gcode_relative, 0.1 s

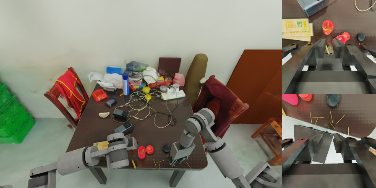R 386 -188 132, 0 1 -100, 28 -96 0, 27. L 460 56 150, 34 -9 -94, 6 -99 12, 19. Base. Camera 105 -1 900, 73 0 -68, -1 -100 0

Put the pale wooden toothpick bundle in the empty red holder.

T1 G91 G1 X0.0 Y0.0 Z0.0 A0.0 B0.0 C0.0 S29.0
T2 G91 G1 X1.9 Y8.5 Z1.9 A0.9 B3.1 C2.9 S20.7
